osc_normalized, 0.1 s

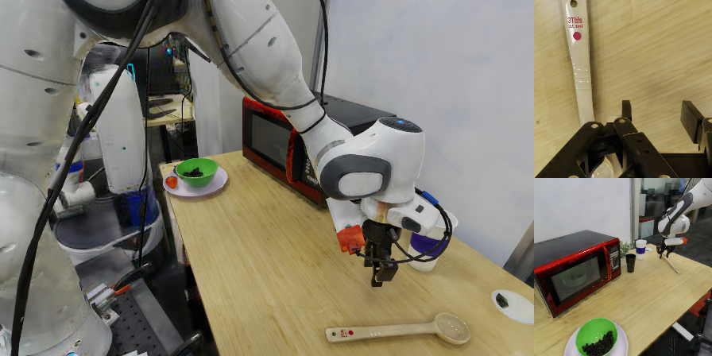R 533 -309 97, 4 -4 -100, 68 73 0, 51. Camera 56 -472 596, 59 63 -50, 74 -68 1

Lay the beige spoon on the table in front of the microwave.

[-0.012, -0.045, -0.019, 0.000, 0.002, -0.010, -0.14]
